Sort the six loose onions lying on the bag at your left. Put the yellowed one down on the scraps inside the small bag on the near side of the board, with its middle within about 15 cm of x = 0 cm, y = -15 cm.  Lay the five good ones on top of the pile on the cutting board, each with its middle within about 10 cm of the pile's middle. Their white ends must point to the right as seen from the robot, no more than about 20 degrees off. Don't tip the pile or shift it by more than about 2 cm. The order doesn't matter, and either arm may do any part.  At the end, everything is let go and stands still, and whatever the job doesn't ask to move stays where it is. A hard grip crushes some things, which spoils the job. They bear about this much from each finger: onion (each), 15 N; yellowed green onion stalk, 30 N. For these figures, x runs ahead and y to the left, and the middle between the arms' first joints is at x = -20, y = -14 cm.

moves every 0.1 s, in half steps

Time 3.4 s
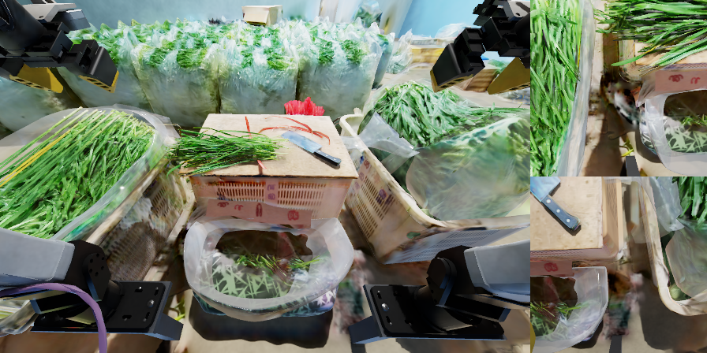C544 R585528341499588548600502498093 L413531345502589546600499499093

L481504508498502502460
L463506517497502505460
L438512528496504509460
L426512539498508513468
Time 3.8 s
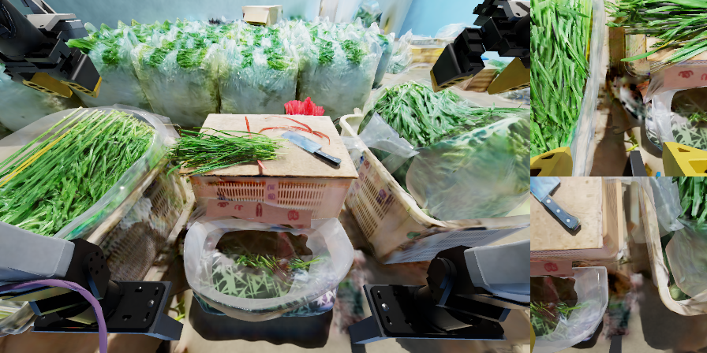C544 R585528341499588548600502498093 L407534346500591541600500500037

L423506542503510514478
L423504546505514515493
L424506548505516517500
L424508550505516517500
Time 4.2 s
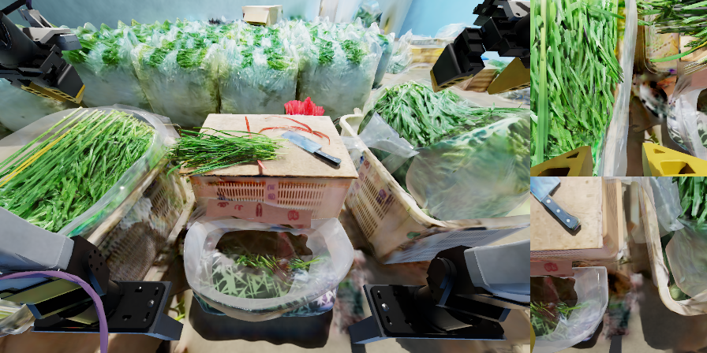C544 R585528341499588548600502498093 L395539352496592538600506497022

L424514550504516520500
L420516550504514520500
L420518550504514522500
L422518548504512522500
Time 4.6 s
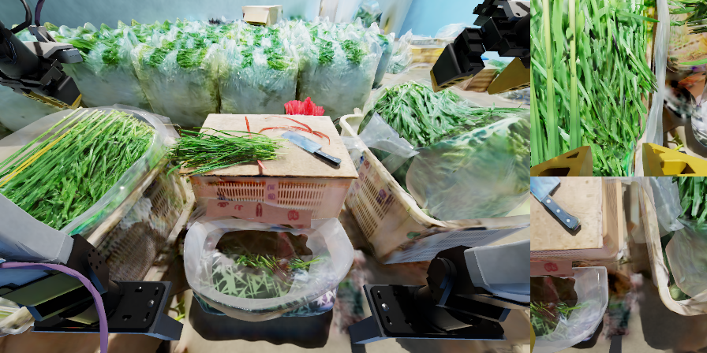C544 R585528341499588548600502498093 L384545358492593536599511492022

L429516542506510519500
L436512539506510519500
L445508533505508517500
L453506530505506513500
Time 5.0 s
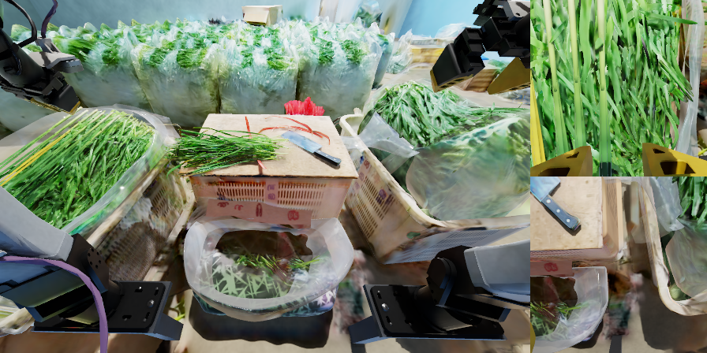C544 R585528341499588548600502498093 L377549362488592537598517488022

L463500521504504511500
L467500519506504509500
L471498516505502507500
L472502516505502505500
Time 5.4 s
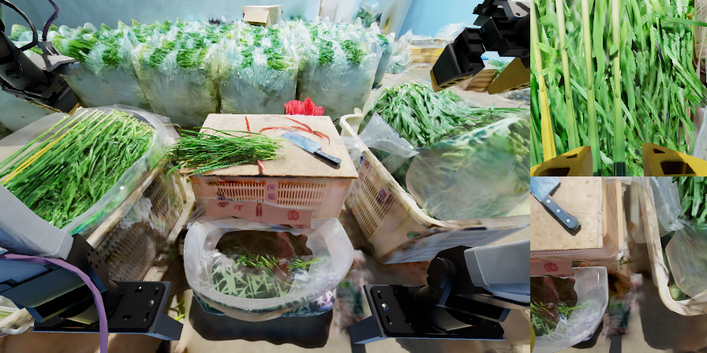C544 R585528341499588548600502498093 L374551364486591538597520487022

L474508515
L476510515
L476510515
L480508512
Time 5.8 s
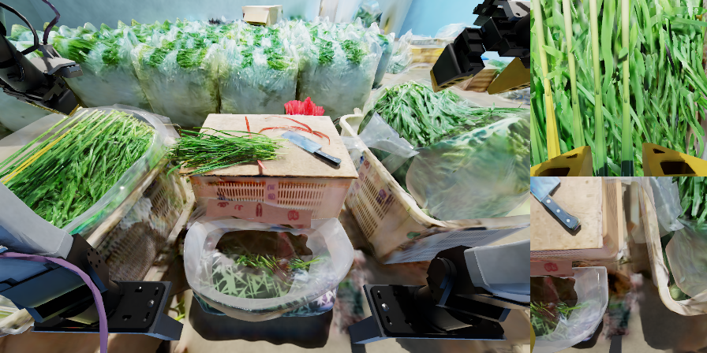C544 R585528341499588548600502498093 L371552366485591538597521487022

L483504509
L487502507
L491500506
L491500504
L491500504
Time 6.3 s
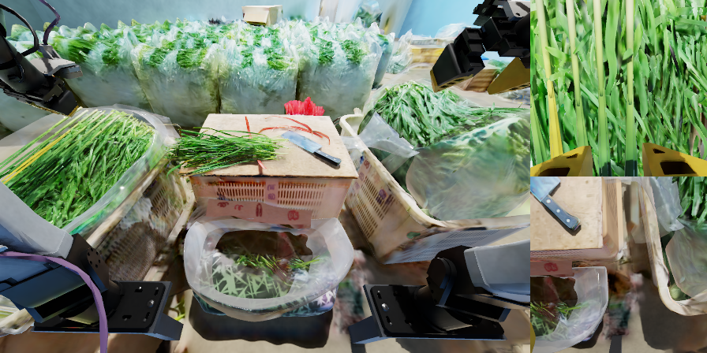C544 R585528341499588548600502498093 L370553366485591538597522487022

L493500503
L495500505
L499498506
L501494504
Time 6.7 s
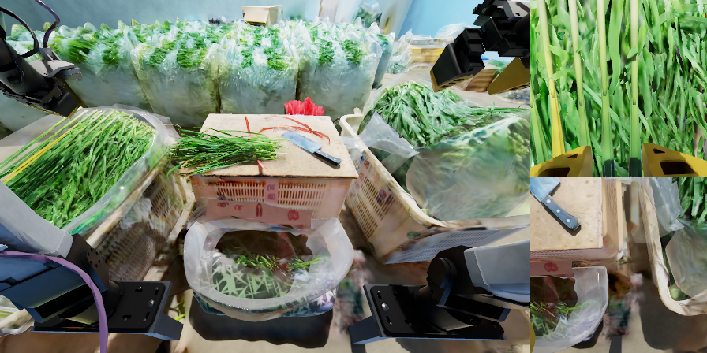C544 R585528341499588548600502498093 L369553366485591538597522487022

L501494504
L501494504
L501494504
L502496502
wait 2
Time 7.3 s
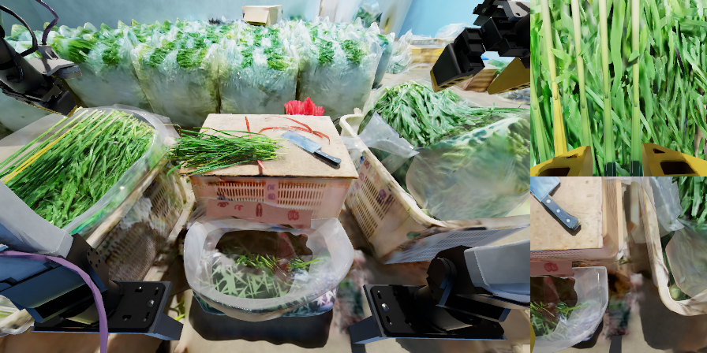C544 R585528341499588548600502498093 L369553367485591539597522487022

hold
L503516506496500499500
L507532513491500496500
L507546517489500494500
L507550517488500492500
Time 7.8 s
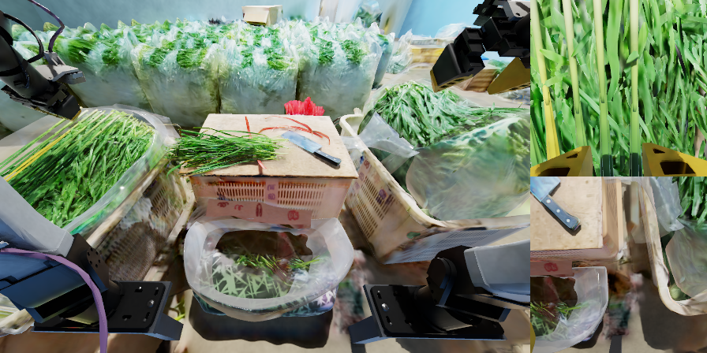C544 R585528341499588548600502498093 L369557368487593536597519486022

L509542513489500494500
L513530512491500496500
L513518512
L514514509
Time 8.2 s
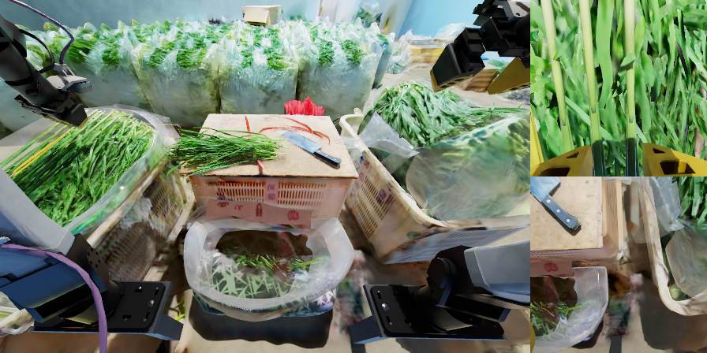C544 R585528341499588548600502498093 L369562369490594532598516485022

L512514508
L512518508496498499500
L513526506493498497500
L515532505493498495500
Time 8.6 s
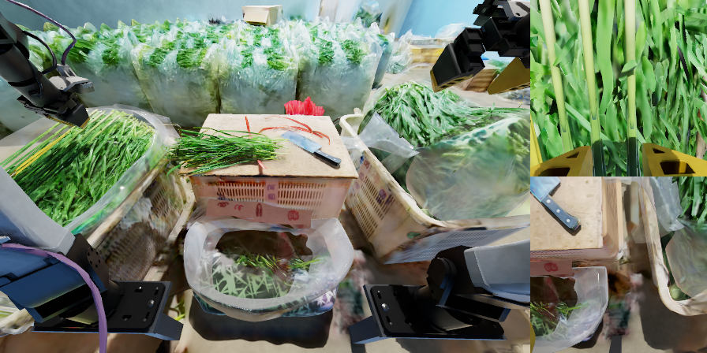C544 R585528341499588548600502498093 L369563370490594532597516484022

L515528503493498497500
L515522501493496497500
L516520499493496497500
L516520497493496497500
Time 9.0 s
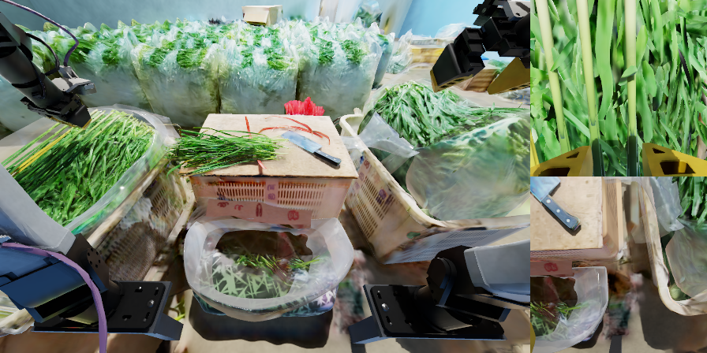C544 R585528341499588548600502498093 L369564371490594532598516485022

L514520497493498497500
L514520497493498497500
L513520495493498497500
L507516495493498497500
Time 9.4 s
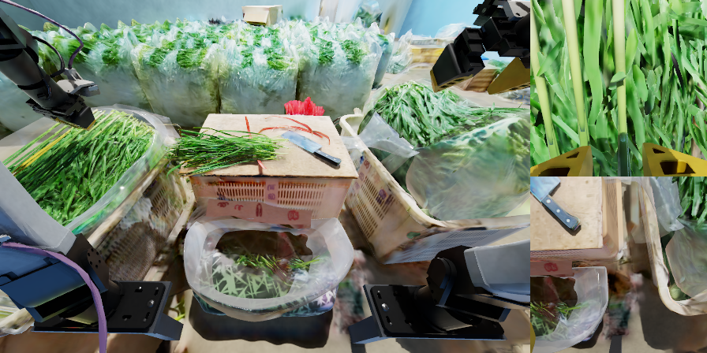C544 R585528341499588548600502498093 L371566371491595531598514485022

L501510494
L497502494
L497500494
L497498494
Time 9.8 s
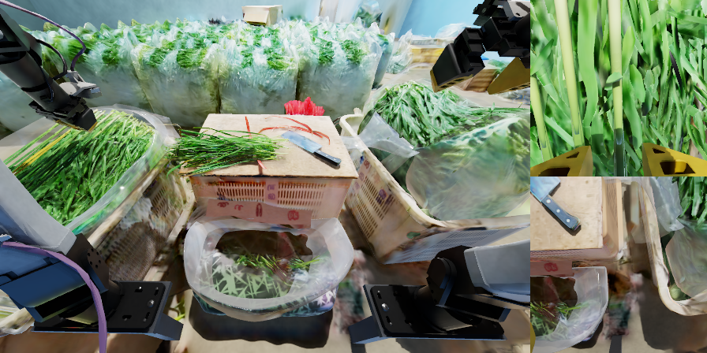C544 R585528341499588548600502498093 L371567371491595530598514485022

L499498494
L499498494
L499498496
L499498496
L501498496
L501498496
L501498496
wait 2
L500514500498500498500
L498528502495500497500
L498538502493500497500
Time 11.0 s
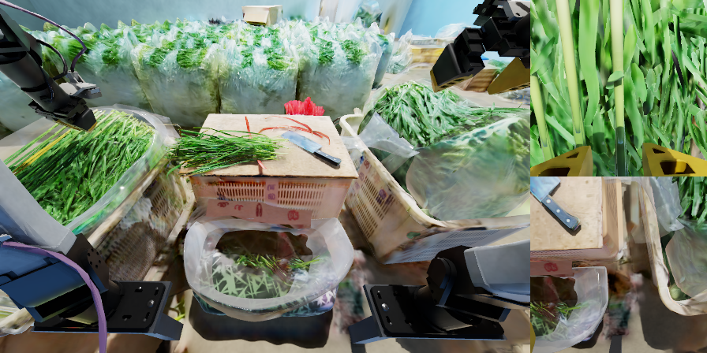C544 R585528341499588548600502498093 L370567371491595529598514485022

L500538500491500496500
L500538502491500496500
L496534503493500497500
L497530505495500497500
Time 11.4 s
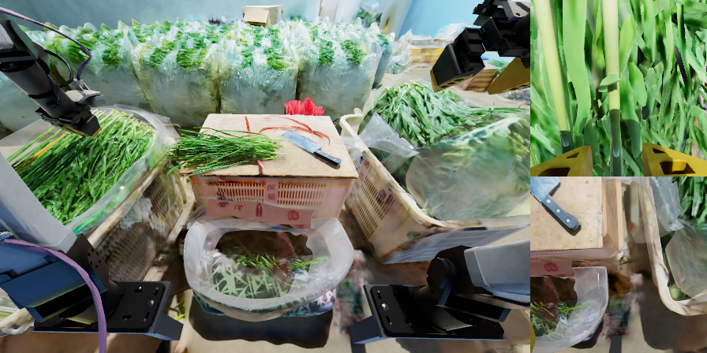C544 R585528341499588548600502498093 L370572371493596526598511485022

L497524505
L497524507495500497500
L497526507
L496528509
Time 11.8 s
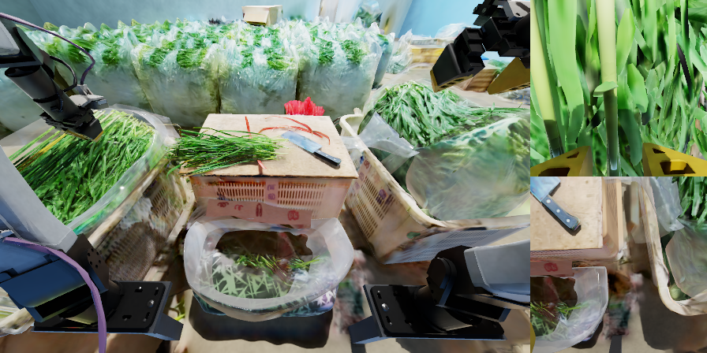C544 R585528341499588548600502498093 L370575371494597523598510484022

L496518509
L495514507
L495514507
L495514507
L496514509
L498514509
L498514509
L495514507
L495514507
L495514507
L498514509
L498514509
L497514507
L495514507
L497508507500500500485
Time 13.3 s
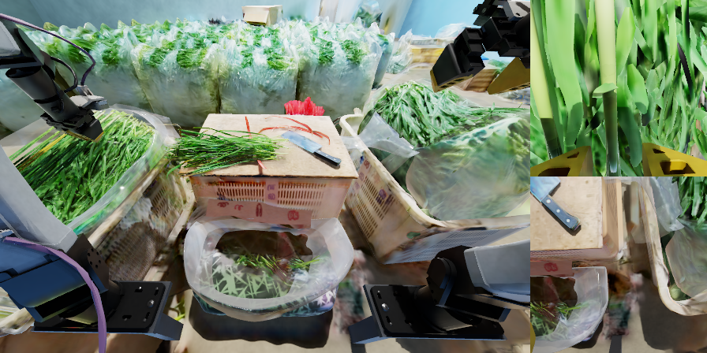C544 R585528341499588548600502498093 L370575371494597523598510485018

L497502505500500500485
L499502504500500498494
L501500504
L501500504
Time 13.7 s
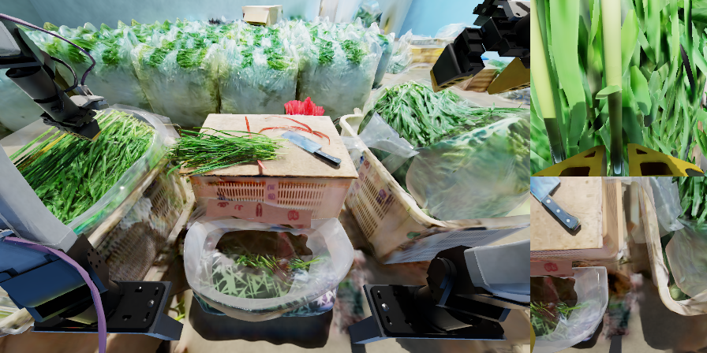C544 R585528341499588548600502498093 L370575371494597523598510485007

hold
L500494502
L502486502502500502500
L506468497507500503500
L507448493511500506500
L506436489514500508500
L508424486516500509500
L508422488518500509500
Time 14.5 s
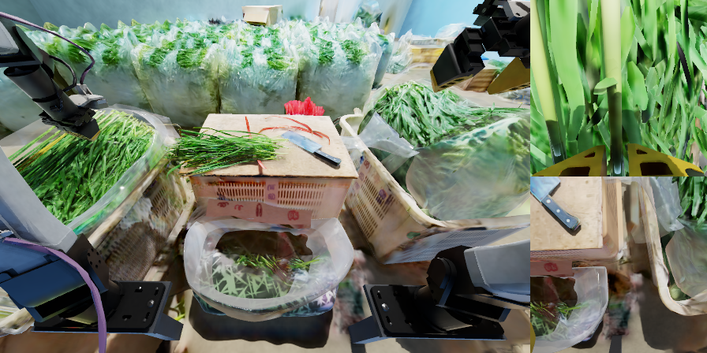C544 R585528341499588548600502498093 L370573370493597524598511485007

L506424491518500509500
L506436491514500508500
L507448493511500506500
L507452493511500506500
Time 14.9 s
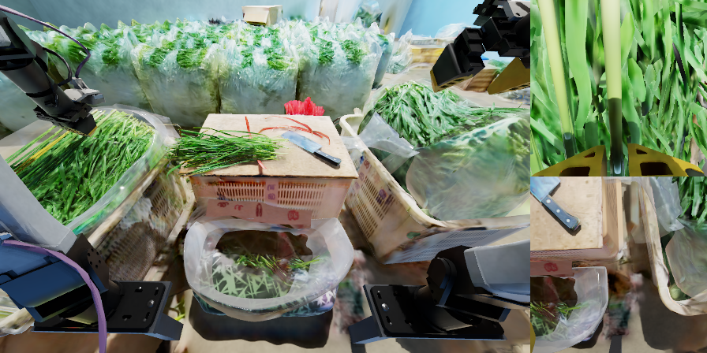C544 R585528341499588548600502498093 L371570370492596526598512485007

L505452493511500506500
L505452493511500506500
L503448495511500506500
L503452495511500506500
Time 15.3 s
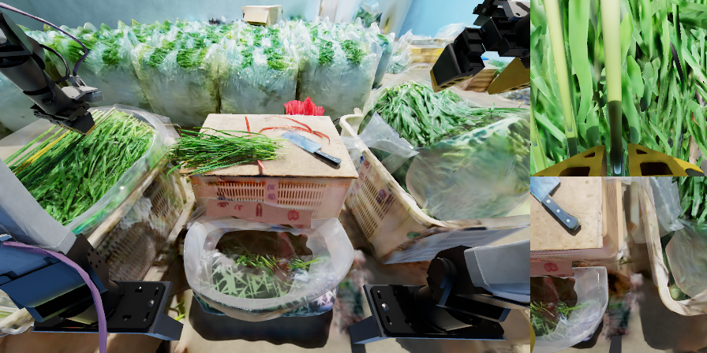C544 R585528341499588548600502498093 L371568370491595528598514485007

L503466495507500503500
L504482497
hold
L502504500
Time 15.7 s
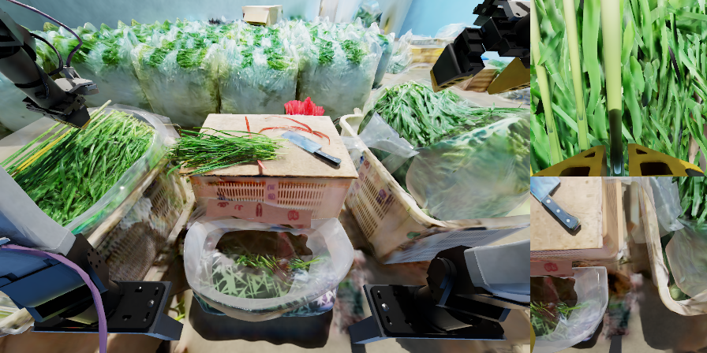C544 R585528341499588548600502498093 L371564369489594531598516486007

hold
L502504500
L502504500
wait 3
L498504502
L500506502
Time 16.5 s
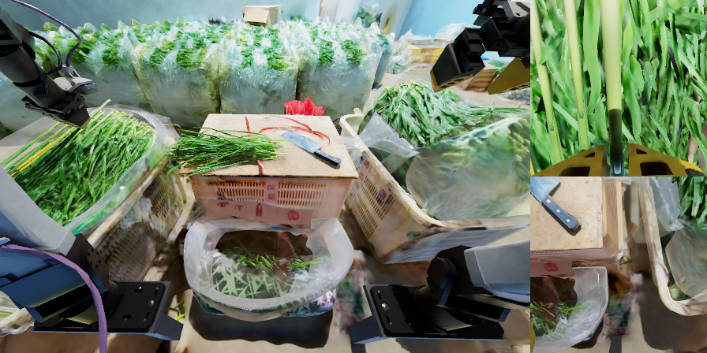C544 R585528341499588548600502498093 L371563369489594531598516486007

L500506502
L513502504500504500500
L525496503498508500500
L548490505496516503500
L569482507494524503500
L582478512495530505500
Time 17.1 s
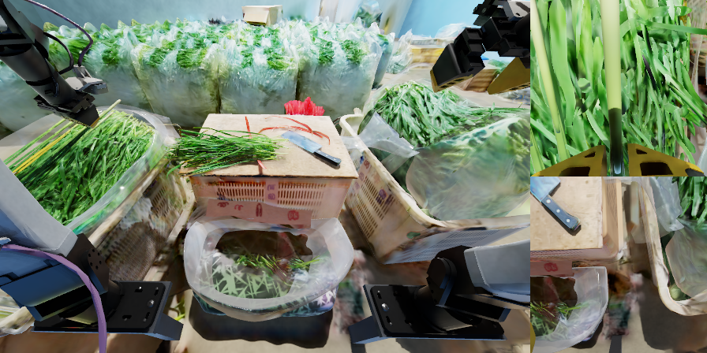C544 R585528341499588548600502498093 L378563371492595530597515479007

L586472512496532509500
L582470512498534511500
L582472511496534513500
L578472513497536515500
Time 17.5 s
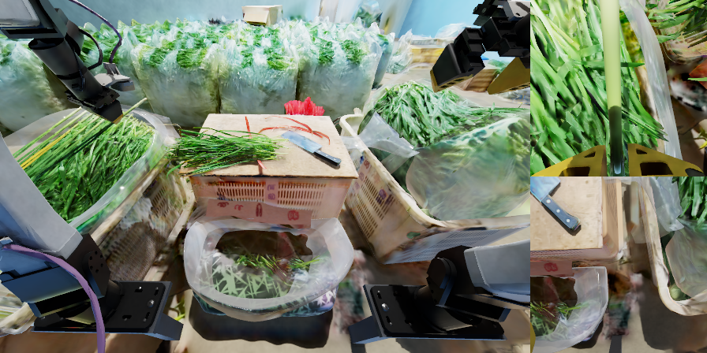C544 R585528341499588548600502498093 L393562375496596529592515463007

L576476514499536515500
L574484516497536515500
L575494518495538515500
L571498521495538515500
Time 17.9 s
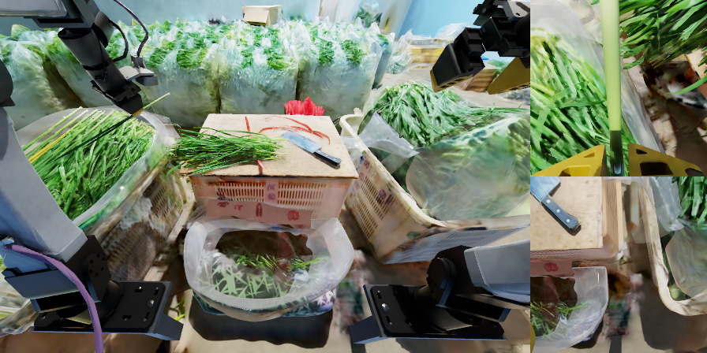C544 R585528341499588548600502498093 L407558380498595530582519447007

L572510523493538516500
L569518521491538516500
L570520523493538516500
L570520525495538515500
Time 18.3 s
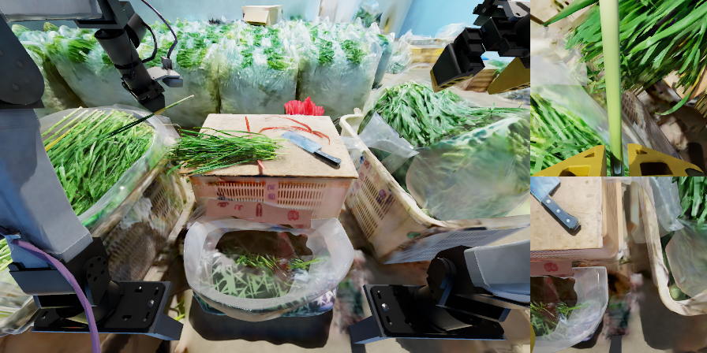C544 R585528341499588548600502498093 L421560384500596529570521432007

L568520525495538517500
L569522527495540517500
L570526527497540517500
L570528527497540517500
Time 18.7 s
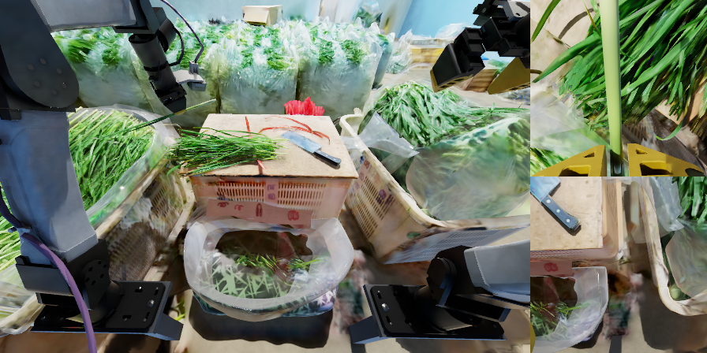C544 R585528341499588548600502498093 L434562389501596528555523420007

L568528525497540517500
L567530532499540516500
L569534529499540516500
L566536526499540515500
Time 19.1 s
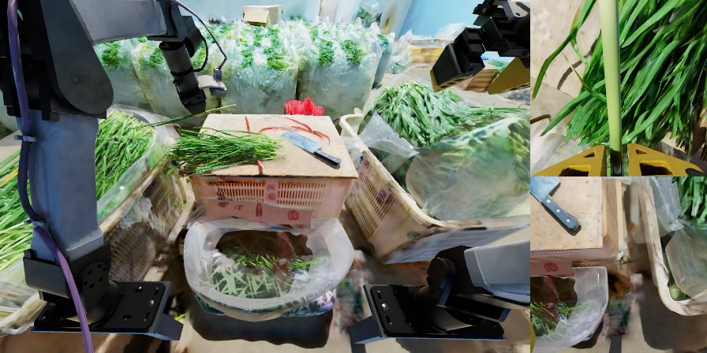C544 R585528341499588548600502498093 L447566395503596528538525411007

L566542526498540513500
L566544526498540511500
L564546526498538511500
L566554524498538509500
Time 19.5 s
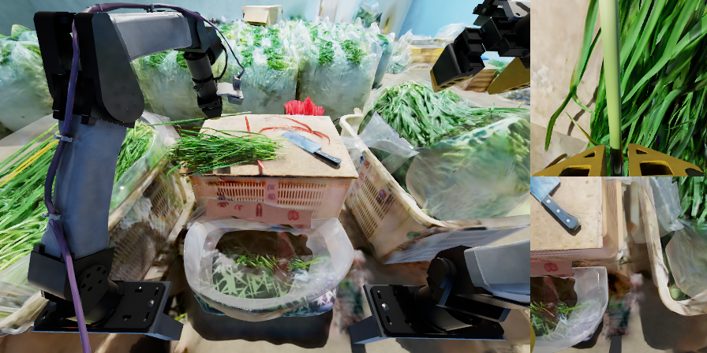C544 R585528341499588548600502498093 L458572400505596529522527406007

L565558518497538507500
L560558515497536507500
L547544511499528504500
L541540510498522502500
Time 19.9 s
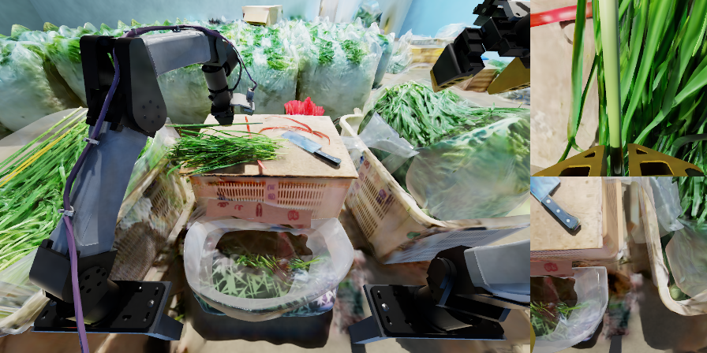C544 R585528341499588548600502498093 L466579402506596526508526404007

L536536509500516500500
L534536510500512500500
L529536504498510500500
L530532506500510500500
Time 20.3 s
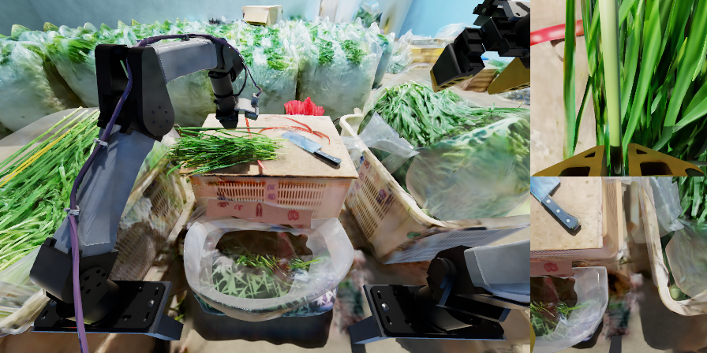C544 R585528341499588548600502498093 L469583403506597525505525403007

L526528507502508500500
L524526510502508498500
L525528511504506497500
L523528512504506497500
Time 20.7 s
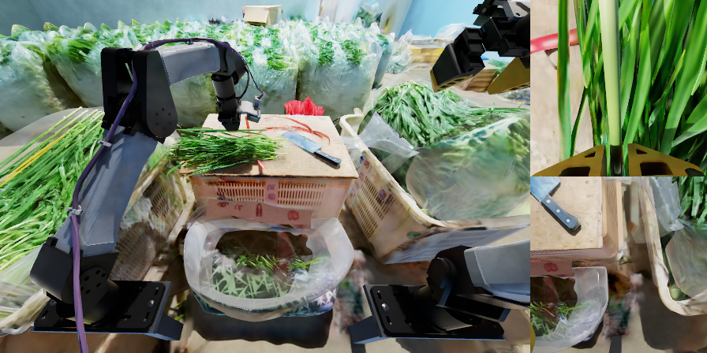C544 R585528341499588548600502498093 L470585403506597525504524403007

L522530510504506497500
L522534508502506500500
L519534504
L517532503
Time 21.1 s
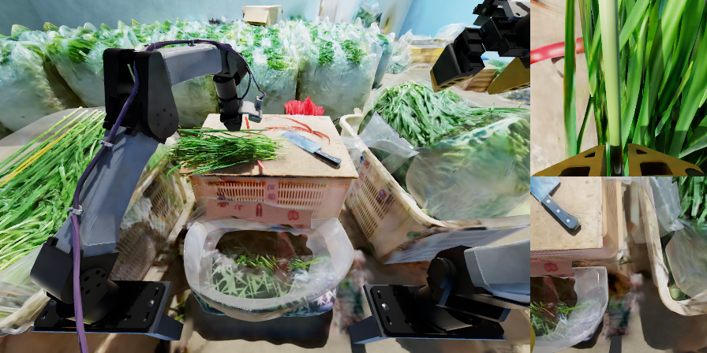C544 R585528341499588548600502498093 L471585404507596526504526403007

L515530503
L513528504
L511524502498504500515
L506518501498502500515
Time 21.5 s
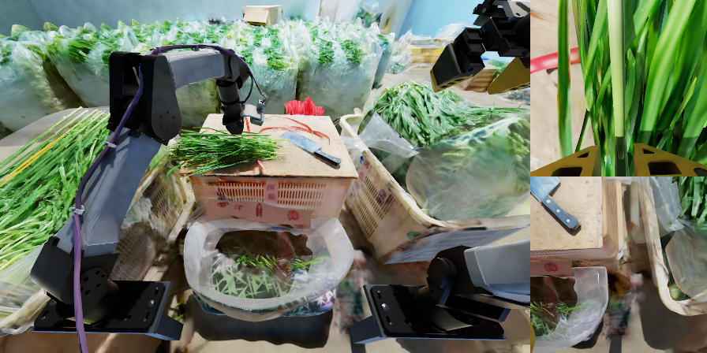C544 R585528341499588548600502498093 L473589404507596525503525403017

L502508500500502500509
hold
L500494500
L500490500
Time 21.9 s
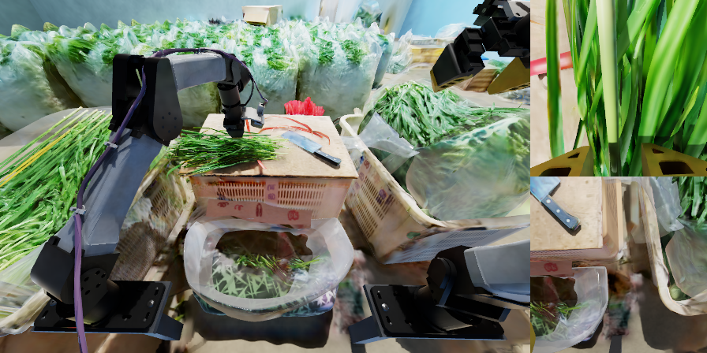C544 R585528341499588548600502498093 L473591404506597525502525403021

L500490500
L500490500
L500490500
L500490500
L500490500
L500490500
L500490500
L500490500
L500490500
L500490500
L500492500
L500492500
L500492500
L500492500
L500494500
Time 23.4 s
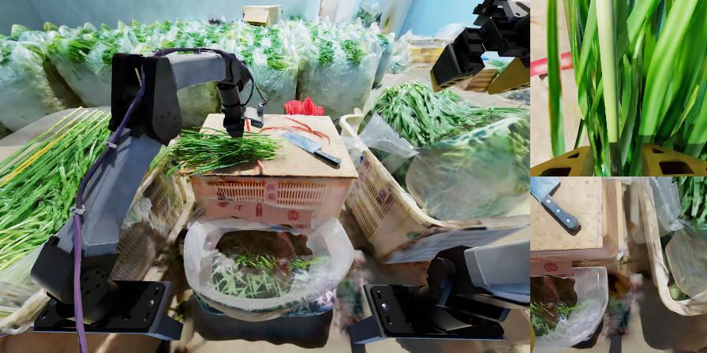C544 R585528341499588548600502498093 L473590404507597525502525403022

L500494500
L500494500
L500494500
L500496500
L500496500
L500496500
L498496500
L498496500
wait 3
L493478497
L486460492
L458432482500488498500
L430414467497478496500
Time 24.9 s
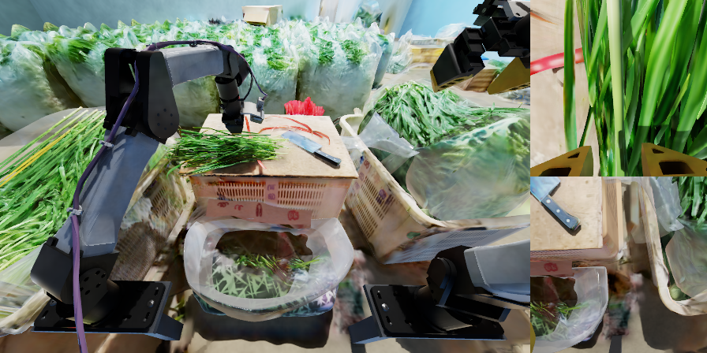C544 R585528341499588548600502498093 L472583403508596528503527404022

L413422460495468495500
L398448457491460496500
L404480460487458496500
L411504460485458497500
